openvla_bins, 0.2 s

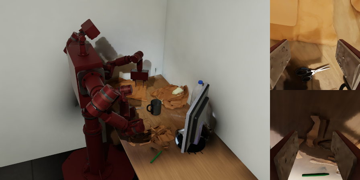R -46 270 1831, 23 93 29, 77 -35 53, 35. L 38 -37 2139, 1 82 57, 99 8 -12, 51. Camera 1305, 0 -83 -56

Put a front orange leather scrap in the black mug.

128 128 128 128 128 128 119 128 128 128 128 128 128 178
